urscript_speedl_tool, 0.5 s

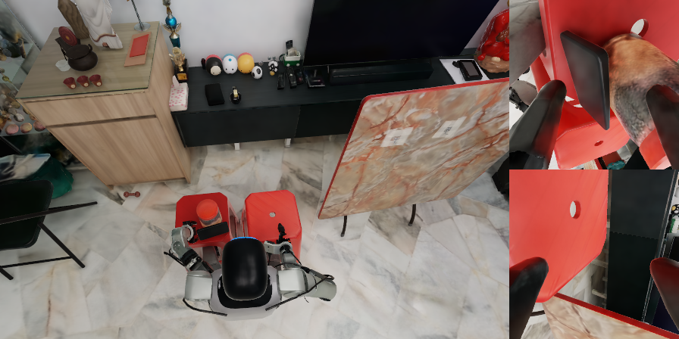R 116 1167 398, -9 51 85, -5 -86 51, 72. L -273 1170 407, 14 90 41, -18 -38 91, 58. Camera 1289, 0 84 54, 100 0 0

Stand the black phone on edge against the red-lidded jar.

speedl(in_tool([0.000, 0.000, 0.000, 0.00, 0.00, 0.00]), a=5) # right
rq_move(0) # right
speedl(in_tool([0.026, -0.015, -0.018, -0.13, 0.00, 0.08]), a=5) # left
rq_move(50) # left
